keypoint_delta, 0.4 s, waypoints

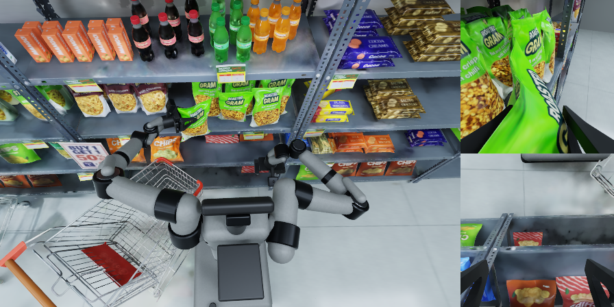R 184 1059 500, -3 100 -1, -100 -3 -4, 89. L -157 867 684, 92 11 36, 37 -4 -93, 46. Camera 1043, 1 87 49, 100 -1 0

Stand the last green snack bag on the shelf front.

L505500507498499505501498497
